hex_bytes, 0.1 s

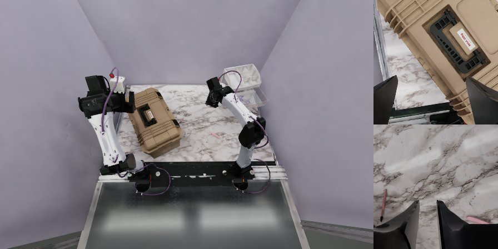R 163 767 597, 0 83 56, 94 19 -28, 21. L -305 582 437, 11 71 70, 99 0 -15, 86. Camera 953, 1 87 49, 100 -1 0

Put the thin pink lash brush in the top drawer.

78D7A08247F67D182CADF800800800800800800000
